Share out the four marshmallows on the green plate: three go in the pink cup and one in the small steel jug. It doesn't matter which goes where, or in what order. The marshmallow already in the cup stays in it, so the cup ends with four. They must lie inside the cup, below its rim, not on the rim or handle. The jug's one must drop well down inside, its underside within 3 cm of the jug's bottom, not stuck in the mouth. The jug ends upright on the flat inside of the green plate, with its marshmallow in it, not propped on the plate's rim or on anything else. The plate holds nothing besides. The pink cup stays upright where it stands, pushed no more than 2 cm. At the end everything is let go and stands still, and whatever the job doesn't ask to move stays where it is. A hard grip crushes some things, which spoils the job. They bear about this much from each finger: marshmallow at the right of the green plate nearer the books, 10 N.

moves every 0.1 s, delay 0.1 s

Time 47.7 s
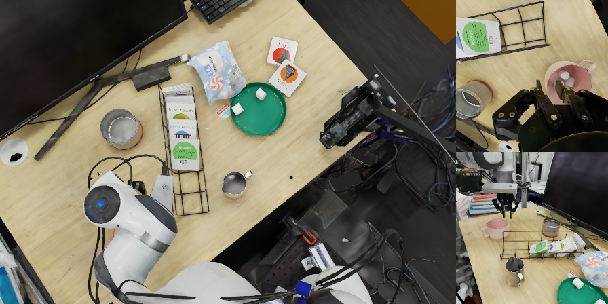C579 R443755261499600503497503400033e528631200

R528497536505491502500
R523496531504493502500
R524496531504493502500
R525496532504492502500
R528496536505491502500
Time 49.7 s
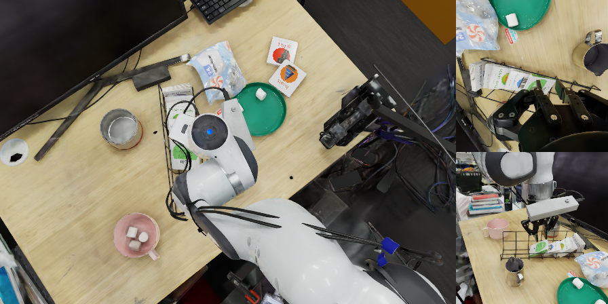C579 R485755304492599514534516408033e542627211

R525497541505491502500
R521498536505493501500
R521500538505494500500
R520500541506493499500
R523501546506492499500
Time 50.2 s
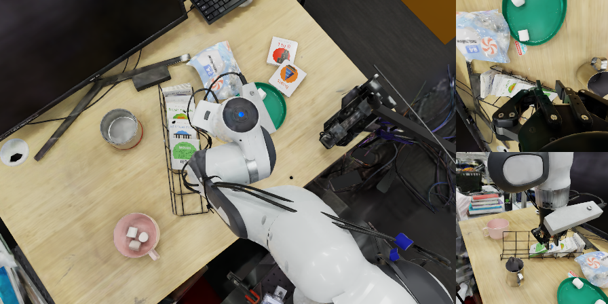C579 R495755314487598516542520412033e542628214

R518501541506494499500
R519505543505494499500
R518510544505494499500
R520514548505493498500
R516514542505494498500
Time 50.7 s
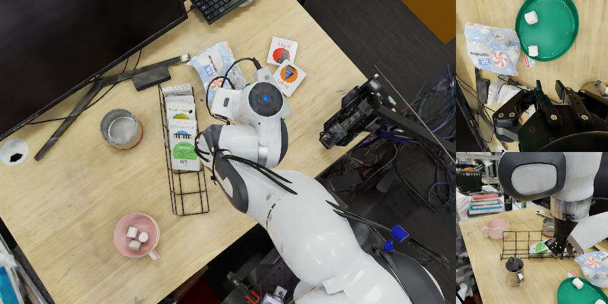C579 R505756325484597519549524416033e538630218

R511523538505495498500
R505529534504495498500
R503532532504495498500
R503532530503495498500
R501527527503496498500
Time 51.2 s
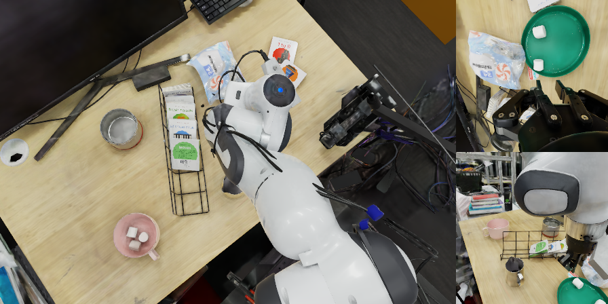C579 R510765333483596520554526420033e533635225

R499523523503498498500
R496519520503499499500
R494517517
R494516515
R495515514
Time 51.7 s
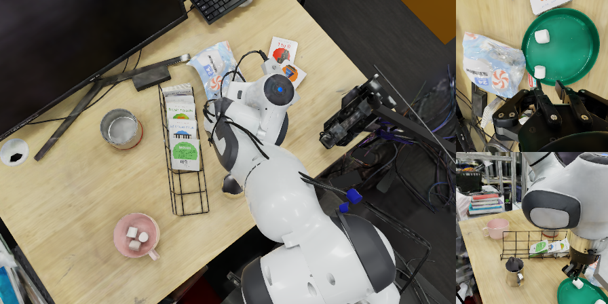C579 R511771336483596521555527421033e529639230

R495514514
R495514514502499499500
R495513514
R496510513
R496508512
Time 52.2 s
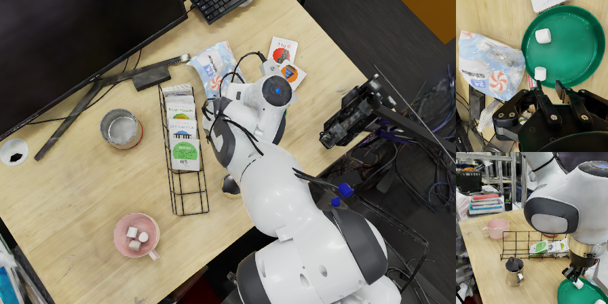C579 R510774337483596521556527422033e527641232

R496506512
R496505512
R496505511
R497505510
R498505507
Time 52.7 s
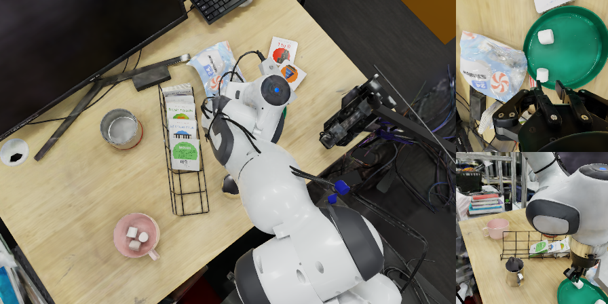C579 R510775339483596522556527422033e526642233

R499503504
hold
hold
R500498499
R500498498
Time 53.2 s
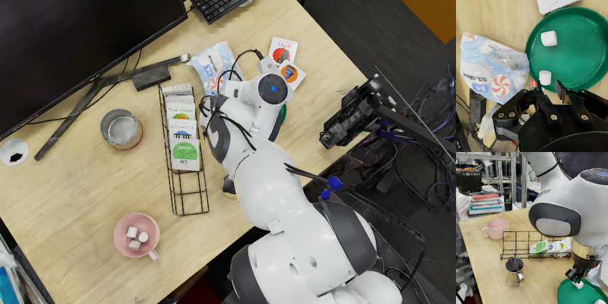C579 R509776340484596522556528422033e525644234

R500498498
R500498498
R500498498
R500498498
R500498498
R500498498
R500498498
R500498498
R501499498
R501499497
R501500497
R501500497
R501500498
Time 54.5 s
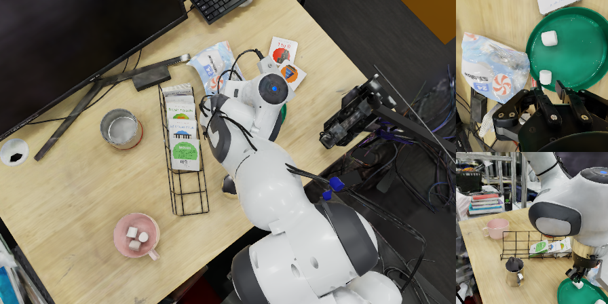C579 R509775340484596522556528422033e526643234

hold
hold
hold
hold
R499508502500500500513
R497516503500500500513
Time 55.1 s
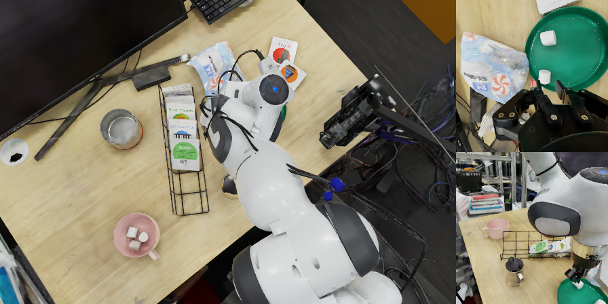C579 R509775339484596522556528422036e526644234

R496523505500500500509
R496528507
R497528510
R497526512
R497523514
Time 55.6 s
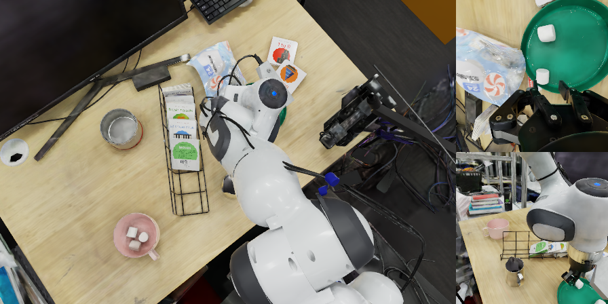C579 R508781338483596521556527422046e525645237

R497520514e496516518
R497517514e498514517
R497517513
R498516512
R498517511
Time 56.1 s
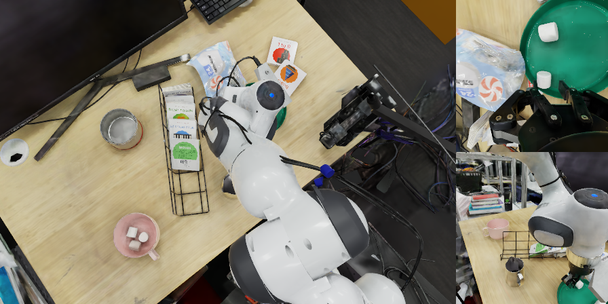C579 R508785339482596522556528422046e524648239

R498515511
R498513510
R498511510
R499510509
R499510509
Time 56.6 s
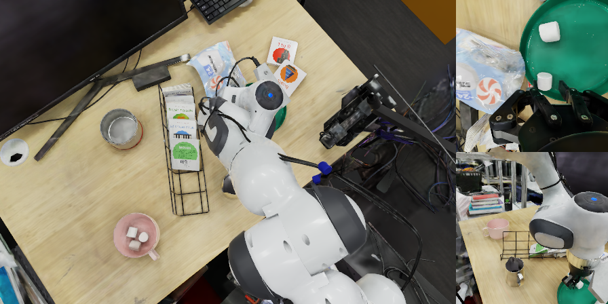C579 R507786340483596522556528422046e524649241

R499510509
R499509508
R500507506
R499504504
hold
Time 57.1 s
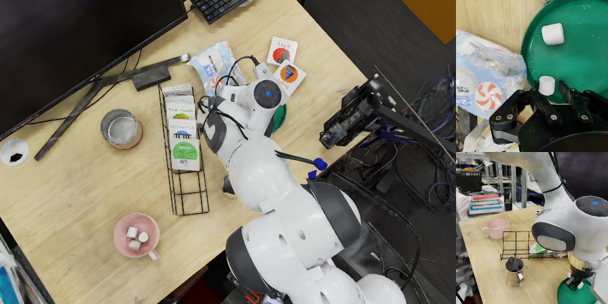C579 R507789342484596522557527422046e523651242

hold
R499498498
R500498498
R500498498
R500498498
R500498498
R500498498
R500498498
R500498498
R500498498
R500498498
R500498498
R500498497
R501499497
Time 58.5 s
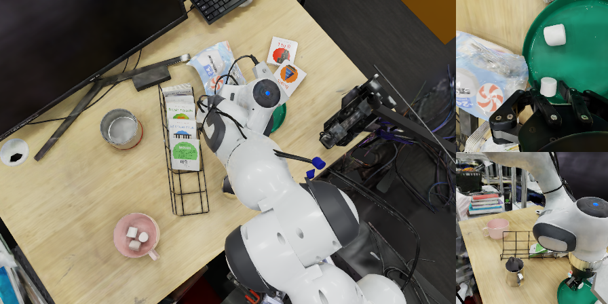C579 R507789343484596523556528422046e523652243

R501500497
R501500497
hold
hold
hold
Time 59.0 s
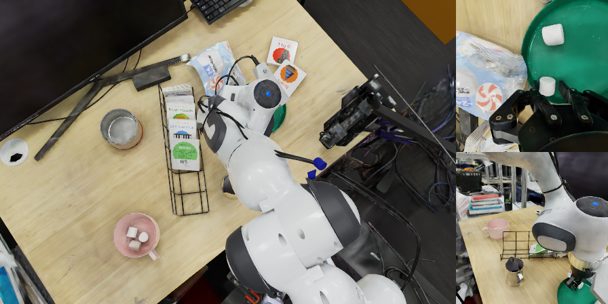C579 R507789342484596522556528422046e523651243

hold
hold
R499500500500499500479
R499500500500499500479
R500500500500499500483
R500500501500500500493
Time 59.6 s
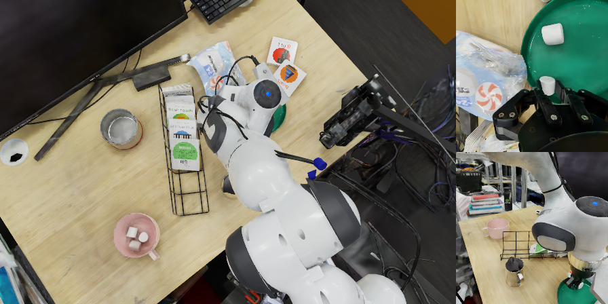C579 R507789342483596522556528422025e523651242

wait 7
R502486498
R505472495
R503453491
R500440485
R494441478
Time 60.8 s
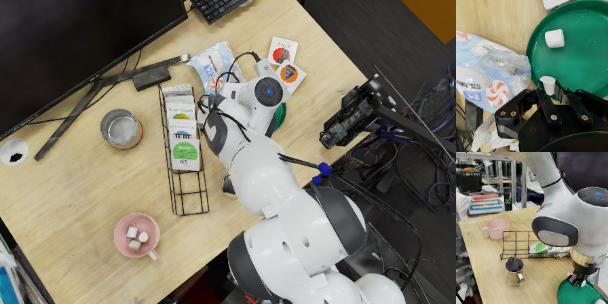C579 R508779343484596524557529423025e525647238

R490447472
R493467475
R498484480
R502495487
R505500493
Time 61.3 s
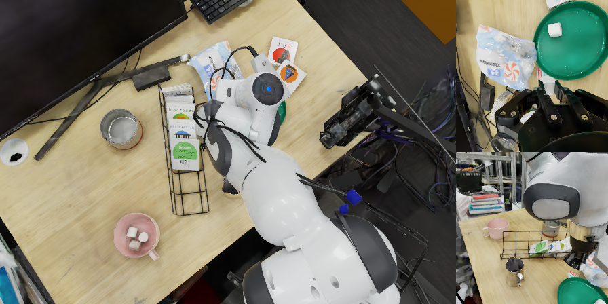C579 R504766337482595524556530423025e530638229

R504501496
R503500497
R502499498
R500499499
R500498499
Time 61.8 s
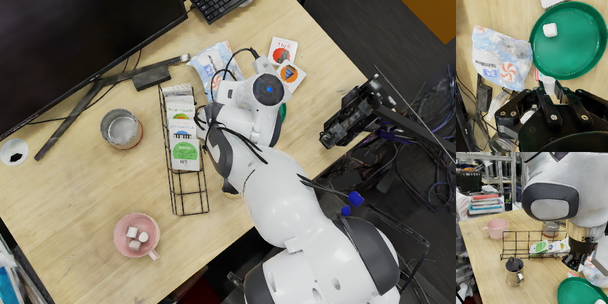C579 R505766336484596522556528422025e530638228

hold
hold
hold
hold
hold
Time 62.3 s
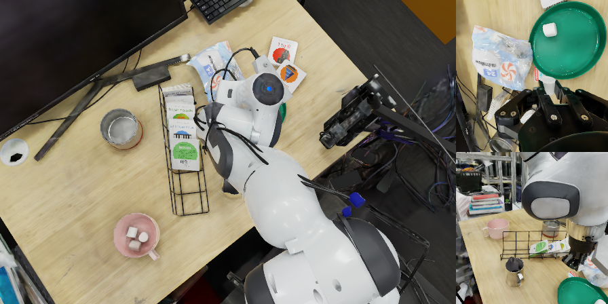C579 R505766336483596522556528422025e530637227

hold
R494492492
R488483485499501499500
R480477475498502499500
R475474467498503499500
R473474463498504500500
R473479460497505500500
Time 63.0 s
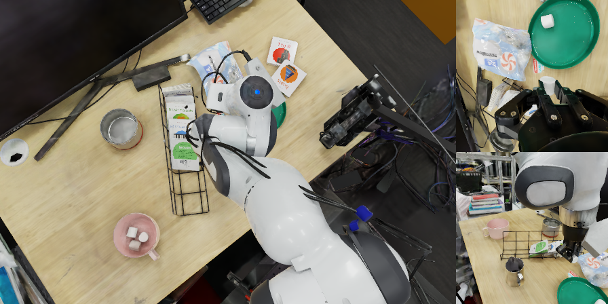C579 R498759328487597521555525420025e533634222

R473484459497505500500
R473487459497505500500
R481491472498504501500
R480494472498504501500
R479495471498504500500
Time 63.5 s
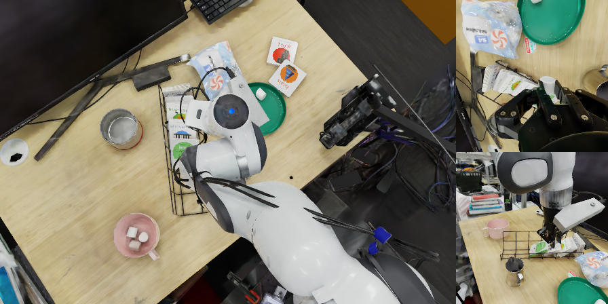C579 R489756315489598518551521416025e538629215

R474495467497505499500
R478495475498504500500
R477495475498504500500
R477496474498505500500
R473496469498505499500
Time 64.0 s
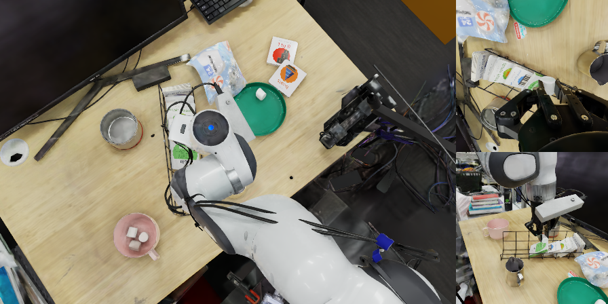C579 R481756303492599514547517413025e540628212

R478495476499504500500
R476495475498504500500
R475495473498505500500
R471495468497505500500
R476495476498504500500
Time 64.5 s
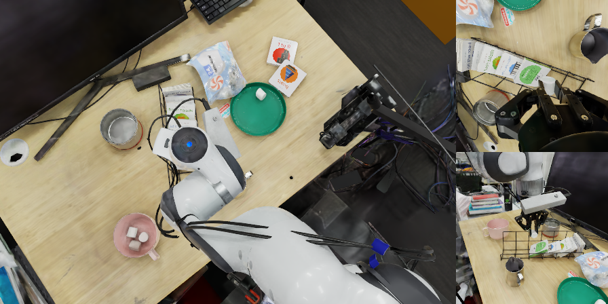C579 R473756292494599511542513410025e541627210

R474496474498504500500
R473496473498504499500
R469495468498505499500
R473494477499504499500
R472494477499504499500
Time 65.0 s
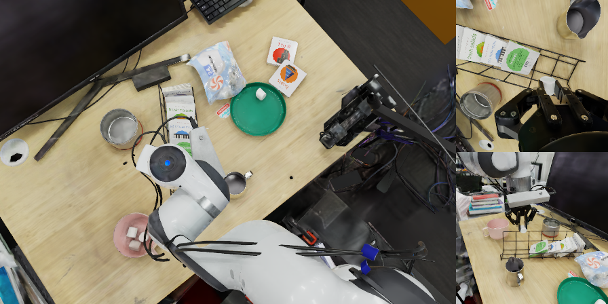C579 R464756279496600507537508408025e540627208

R471494476498504499500
R467495471498505499500
R472495479499504499500
R470496476499504499500
R468498475498504499500
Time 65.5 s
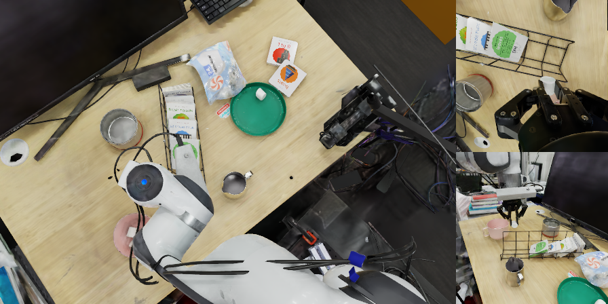C579 R457755269498600505533505406025e539627206

R464499470498505499500
R469500478498504499500
R467503476498504499500
R466506474498504499500
R462507469498505499500
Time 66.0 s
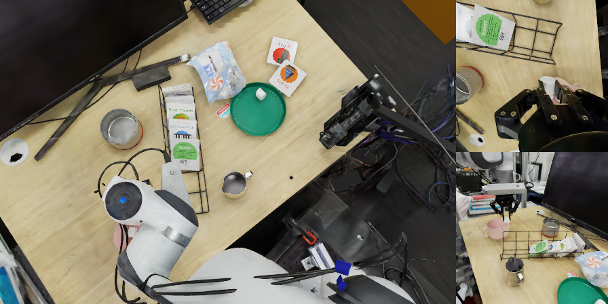C579 R449754258499600502530502404025e536628204

R467507477499504499500
R468515478499503499500
R468523479
R467530476
R471539483
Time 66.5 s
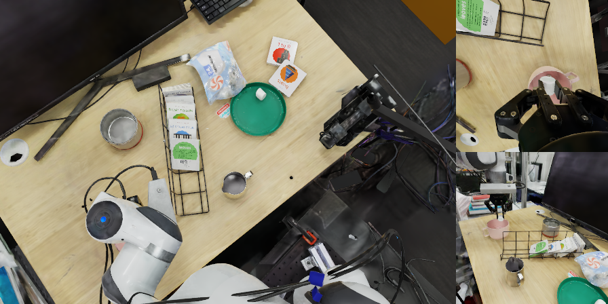C579 R441758248500600500527499404025e530630201

R475543491
R479543500
R482539504
R483532506
R483527506
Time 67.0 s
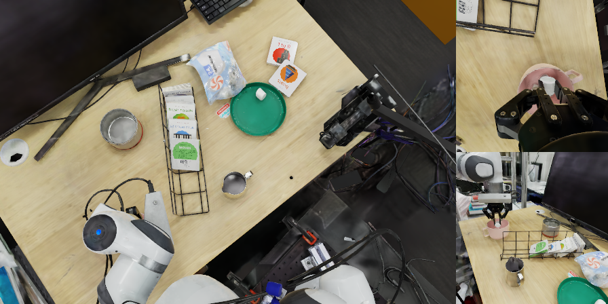C579 R439770244503600500525499403025e522634199

R483523507501500503500
R484520507500500503500
R484519506500500503500
R485519506500499503500
R485519506501499503500
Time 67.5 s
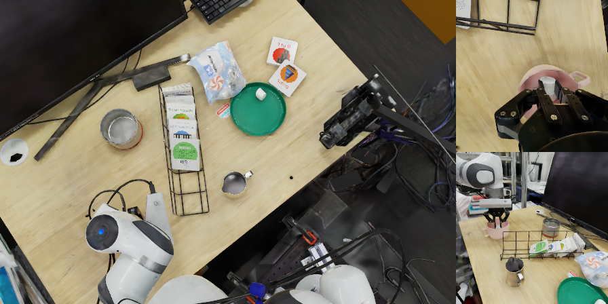C579 R439774244503600499525499403025e518636198

R485519506501499503500
R485516505501499503500
R485513505501499503500
R485511505500499504500
R485509505500499504500
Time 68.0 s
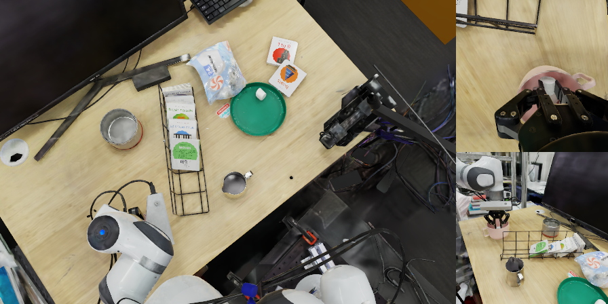C579 R438777244503600500525499403025e516638198

R486509506500499504500
R486509506501499503500
R489509505
R492507503
R495504501
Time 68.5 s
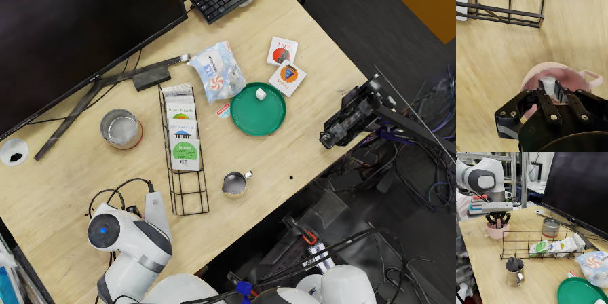C579 R436779245500600500526500403025e514639198

R498501500
hold
R501497500
R501497500
R502498499
R502498499
R502498499
R502498499
R502498499
R502498499
R502498499
R502498499
R502499499
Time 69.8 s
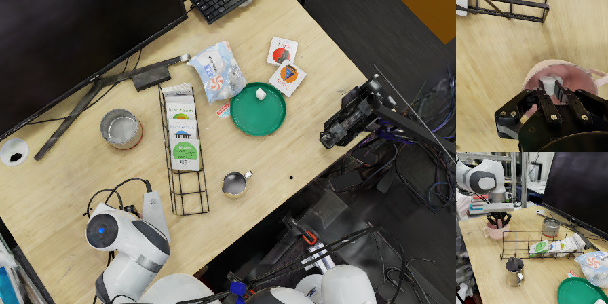C579 R434779246500600501526501403025e513640198

R503499499
R503500499
R503500499
R502500499
hold
